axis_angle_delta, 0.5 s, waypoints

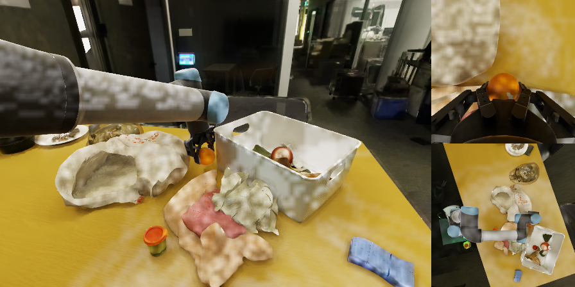R 716 -48 61, 3 -13 -99, 95 -31 7, 64. Camera 116 -335 470, 81 33 -48, 36 -93 -3

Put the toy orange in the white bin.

position: 0.3 0.9 13.3; rotation: 0.09 -0.17 -0.98 3.6; gripper: 2.4
